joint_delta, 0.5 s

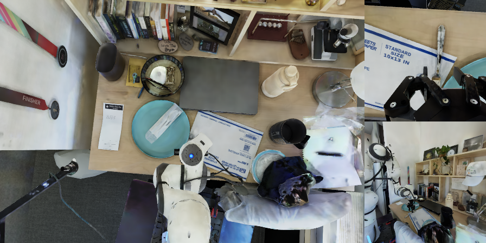R joints 21 4 -13 -159 -1 165 -4, 381 53 39, 1 -1 -100, -20 98 -1, 59. Camera 392 91 1285, 9 2 -100, 22 -97 0

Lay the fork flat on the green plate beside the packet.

R494501503498517504486499
